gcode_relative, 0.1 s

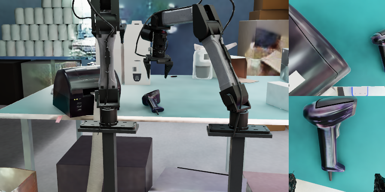R 309 78 153, 14 7 -99, 28 -96 -3, 75. L 277 273 307, 45 -2 -89, -1 -100 2, 94. Camera -1106 -31 369, 97 11 -21, 12 -99 -1

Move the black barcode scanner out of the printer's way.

T1 G91 G1 X0.0 Y3.4 Z0.0 A0.0 B0.0 C0.0 S74.1
